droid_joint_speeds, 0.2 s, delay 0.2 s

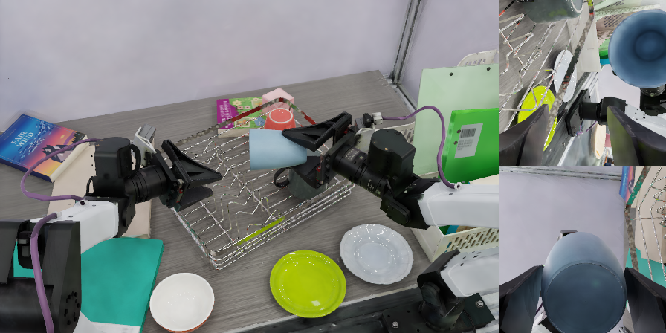R joints 27 60 21 37 -5 84, 291 -95 242, 84 54 -2, 3 -9 -100, 68. L joints -17 79 37 20 48 -59, 284 67 192, 38 -89 -24, -15 -31 94, 48. Camera -348 148 890, 67 -17 -72, -24 -97 0

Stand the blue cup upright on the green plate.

[0.00, 0.00, 0.00, 0.00, 0.00, 0.00, 0.71, -0.07, 0.33, 0.00, 0.63, -0.17, -0.53, 0.48]
